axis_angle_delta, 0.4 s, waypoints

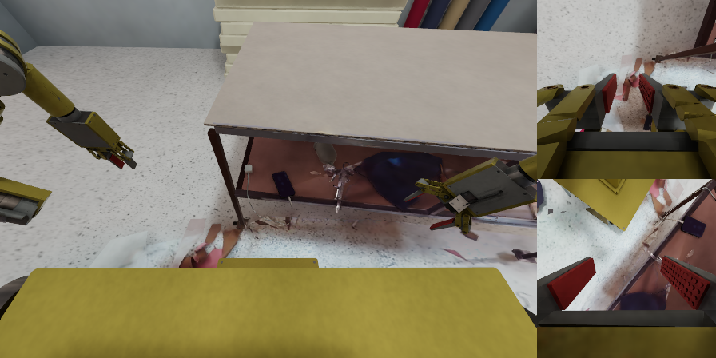R 271 -425 288, 5 26 -96, 82 54 19, 83. L 441 465 303, 10 5 -99, -1 -100 -5, 32. Base. Camera 61 -1 770, 56 0 -83, 0 -100 0

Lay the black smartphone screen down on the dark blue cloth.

right position: 1.2 11.6 -9.0; rotation: 0.48 0.41 -0.78 26.9
left position: 6.3 -4.3 -13.4; rotation: 0.22 -0.80 -0.56 12.5; gripper: 3.3
base: 0.0 0.0 0.0
